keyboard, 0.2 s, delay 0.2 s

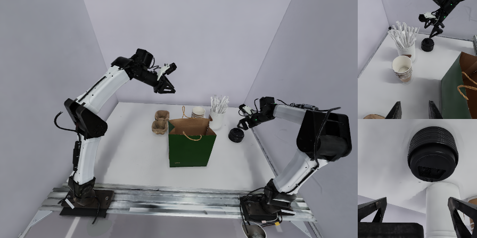R 436 567 591, -19 84 50, -88 8 -47, 87. L -22 327 579, 84 52 16, 19 -1 -98, 31. Camera 696, 2 67 74, 100 -3 0

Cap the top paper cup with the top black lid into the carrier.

R> a1 f5 s1 k1 L> w1 x1
